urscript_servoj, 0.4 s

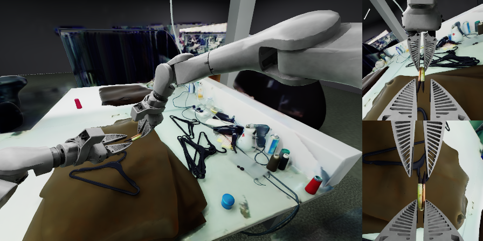R joints 38 -5 -118 -72 36 -6 42, 451 207 250, 23 45 -87, 61 63 48, 15. L joints 99 39 -28 -132 -9 22 -42, 386 259 256, 79 -47 -39, -61 -63 -48, 33. Base. Camera -120 23 649, 87 -1 -50, -1 -100 0
servoj([0.6580, -0.0788, -2.0508, -1.2547, 0.6257, -0.1073, 0.7339]) # right
rq_move(224) # right
servoj([1.7349, 0.6885, -0.4901, -2.3113, -0.1488, 0.3813, -0.7415]) # left
rq_move(186) # left
set_base([0.000, 0.000, 0.0000])

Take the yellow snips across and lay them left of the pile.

rq_move(255) # right
servoj([1.6766, 0.7083, -0.4213, -2.2768, -0.1351, 0.3900, -0.7133]) # left
rq_move(184) # left
set_base([0.000, 0.000, 0.0002])
